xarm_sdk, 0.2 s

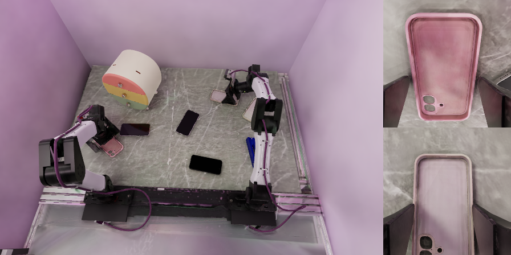R 545 -206 26, 19 82 -55, 97 -24 -2, 75. L 248 368 20, 23 30 -92, 78 -62 -1, 89. Camera -162 -49 974, 47 1 -88, 4 -100 1
right.set_servo_cartesian([544.5, -205.8, 25.9, -177.5, -56.8, 74.0])
right.set_gripper_position(710)
left.set_servo_cartesian([248.3, 368.2, 20.3, -179.7, -22.4, 51.5])
left.set_gripper_position(846)

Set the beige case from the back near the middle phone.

right.set_gripper_position(539)
left.set_servo_cartesian([245.8, 368.3, 39.7, -179.3, -22.2, 51.4])
left.set_gripper_position(850)
